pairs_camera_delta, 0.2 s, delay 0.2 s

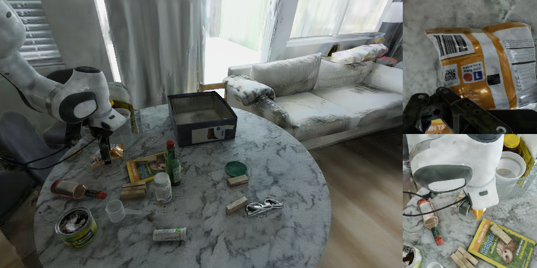R -364 85 784, -13 79 60, -37 -60 71, 84. Camera 562, 1 -82 -57

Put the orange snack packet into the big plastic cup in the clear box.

position x=-1 y=+0 z=-12 rotation rx=+0.5 ry=-0.8 rz=-0.4 grip=+1
